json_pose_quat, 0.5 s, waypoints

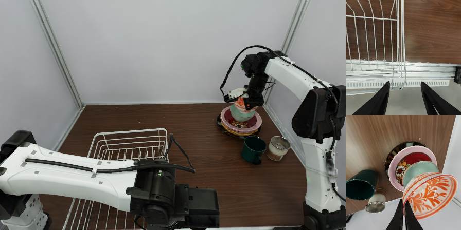R 454 -327 182, 20 -8 -98, 96 -16 21, 3. L 27 14 153, 31 -10 -95, 7 -99 13, 58. Camera -170 11 657, 77 0 -63, -1 -100 -1
{"right": {"position": [0.454, -0.327, 0.182], "rotation": [0.095, 0.760, 0.640, 0.054], "gripper": 0.003}, "left": {"position": [0.027, 0.014, 0.153], "rotation": [0.057, 0.985, 0.046, 0.153], "gripper": 0.058}}

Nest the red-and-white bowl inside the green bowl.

{"right": {"position": [0.474, -0.331, 0.189], "rotation": [0.102, 0.760, 0.637, 0.081], "gripper": 0.000}, "left": {"position": [0.027, 0.013, 0.153], "gripper": 0.057}}
